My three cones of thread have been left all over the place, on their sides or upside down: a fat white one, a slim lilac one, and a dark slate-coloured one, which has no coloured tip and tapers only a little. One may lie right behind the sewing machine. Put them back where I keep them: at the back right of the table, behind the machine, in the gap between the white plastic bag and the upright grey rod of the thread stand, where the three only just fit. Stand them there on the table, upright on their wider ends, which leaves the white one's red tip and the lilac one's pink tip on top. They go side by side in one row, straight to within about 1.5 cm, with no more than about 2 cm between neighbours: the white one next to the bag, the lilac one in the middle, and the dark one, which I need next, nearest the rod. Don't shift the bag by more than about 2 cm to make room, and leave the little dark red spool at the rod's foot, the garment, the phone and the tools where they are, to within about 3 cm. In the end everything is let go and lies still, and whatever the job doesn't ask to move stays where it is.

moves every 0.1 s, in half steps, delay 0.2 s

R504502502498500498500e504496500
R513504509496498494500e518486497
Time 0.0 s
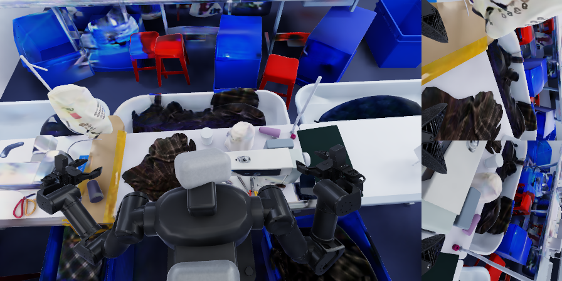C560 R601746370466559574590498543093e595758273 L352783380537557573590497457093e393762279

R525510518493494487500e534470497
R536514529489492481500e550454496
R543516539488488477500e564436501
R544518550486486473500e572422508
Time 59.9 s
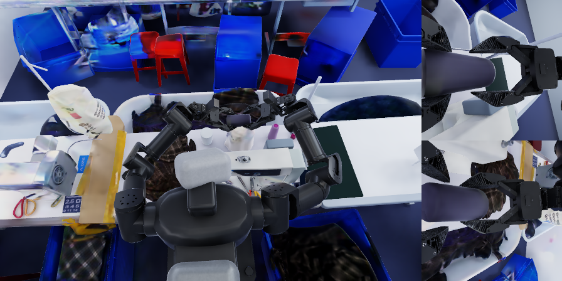C560 R537758425422562510506490599068e607732336 L532761426587549509498521402062e425741353

R500500500500500500486
R500500500500500500486
R500500500500500500486
R500500500500500500486
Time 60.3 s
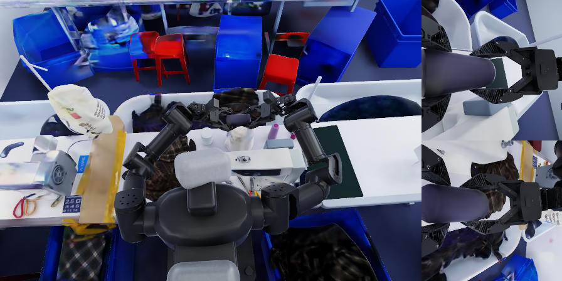C560 R537758425422562510505490599057e607732336 L532761426586549510499521402062e425741353

R500500500500500500493
R500500500500500500493
R500500500500500500493
hold
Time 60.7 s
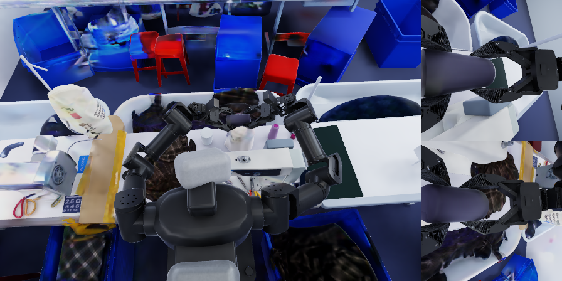C560 R537758425422562510505490599056e607732336 L532761426586549510499521402062e425741353

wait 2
L500500498500502500530
L500500498500502500530
L500502502500500500524
L496504506500498502510
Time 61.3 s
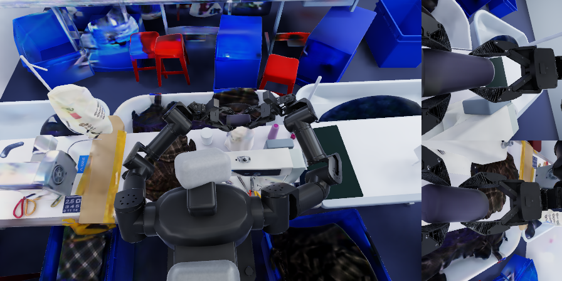C560 R537758425422562510505490599056e607732336 L533761426587549508497521402081e425741353

L496504506
L498502504
L498502502
hold
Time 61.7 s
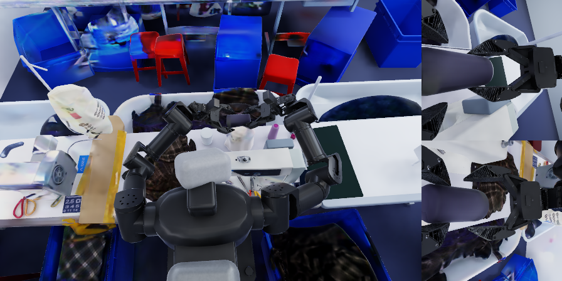C560 R537758425422562510505490599056e607732336 L532761426587549508498521402091e424741353

L480490500
L462480497
L444468498
L438464495
L450472498
L450496502498496500500
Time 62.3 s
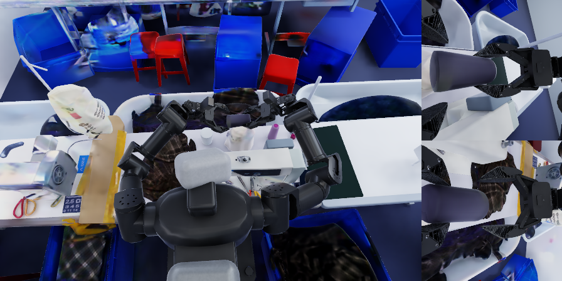C560 R537758425422562510505490599056e607732336 L522756425586550508497521402091e418740352

L440514503496494502500
L435522505494492502500
L441530505494492502500
L445542506494490502500
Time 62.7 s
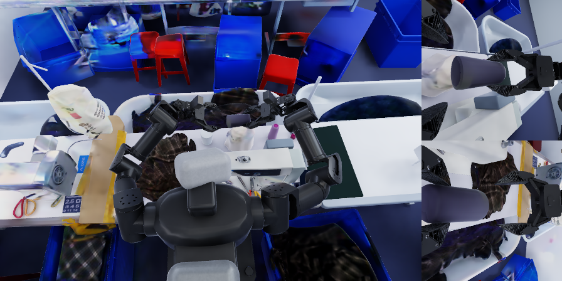C560 R537758425422562510505490599056e607732336 L511758426585551511501519402091e411740348

L450544504494490502500
L452546502492490503500
L452548504492488503500
L454550504492488503500
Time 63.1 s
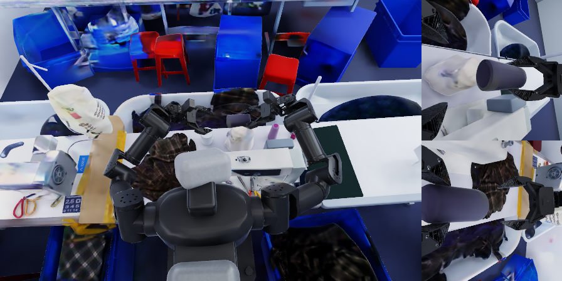C560 R537758425422562510505490599056e607732336 L502765427584553514507515401091e405742345

L456552503492486503500
L456556505490484503500
L460554503490486503500
L461556507492488503500
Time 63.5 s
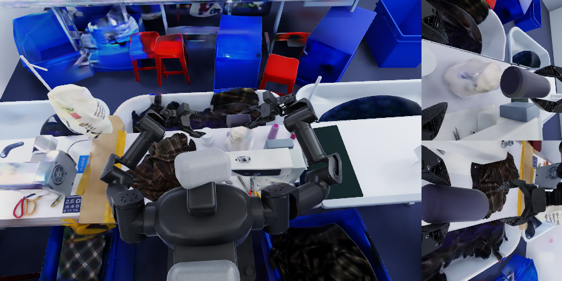C560 R537758425422562510505490599056e607732336 L492776429580556519516510402091e402744341

L461560511492486505500
L461560511492486505500
L469560510492488503500
L473560512492490503500
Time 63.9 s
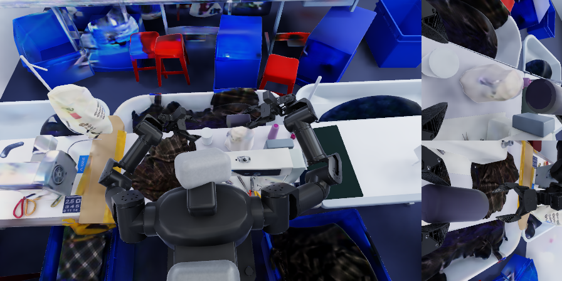C560 R537758425422562510505490599056e607732336 L484788431576560524526505404091e401747338

L481552509494492502500
L487540507496494502500
L500534506496496502500
L510524507
